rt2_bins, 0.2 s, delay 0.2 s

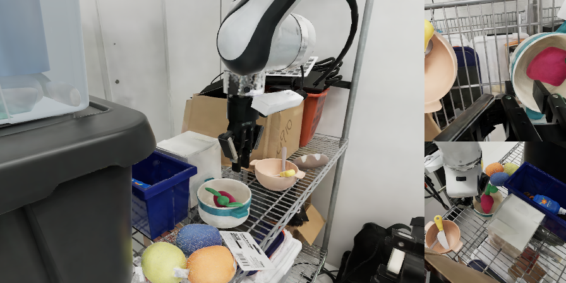R 676 -93 110, -1 3 -100, 0 100 3, 29. Camera 350 344 380, 65 -67 -36, -73 -69 -1

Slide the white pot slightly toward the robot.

0 128 129 117 128 128 129 169
